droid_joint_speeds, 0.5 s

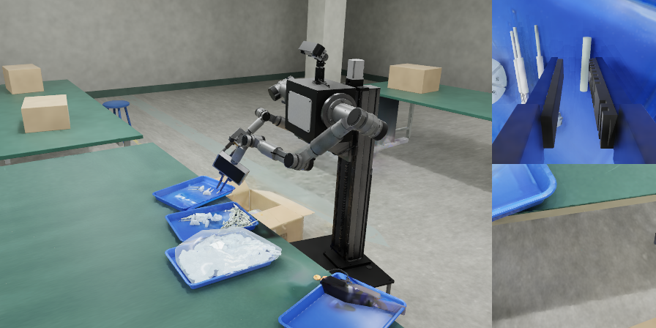R joints 65 -69 -68 -137 28 66 1, 312 -409 111, 77 -1 -64, 0 -100 2, 92. L joints -119 -128 164 -49 -6 64 55, 394 -205 28, 29 -42 -86, -63 59 -50, 15. Camera 942 1677 864, -32 -88 -34, -94 34 0

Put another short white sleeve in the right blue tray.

[0.00, 0.00, 0.00, 0.00, 0.00, 0.00, 0.00, 0.00, -0.05, 0.06, -0.03, -0.32, -0.06, 0.29, -0.01, 0.85]
